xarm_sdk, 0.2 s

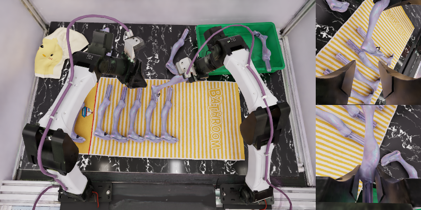R 430 -73 128, -12 68 -72, 91 37 20, 30. L 392 100 180, 17 -77 -61, -70 -53 47, 50. Camera 63 40 911, 31 0 -95, 1 -100 1
right.set_servo_cartesian([429.6, -72.7, 128.1, 164.5, -41.7, 122.4])
right.set_gripper_position(298)
left.set_servo_cartesian([392.4, 99.8, 179.9, 142.3, -39.5, -26.8])
left.set_gripper_position(487)

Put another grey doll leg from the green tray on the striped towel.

right.set_servo_cartesian([405.6, -33.2, 138.7, 157.4, -48.1, 138.0])
right.set_gripper_position(0)
left.set_servo_cartesian([389.5, 85.2, 179.9, 133.6, -41.3, -26.2])
left.set_gripper_position(499)
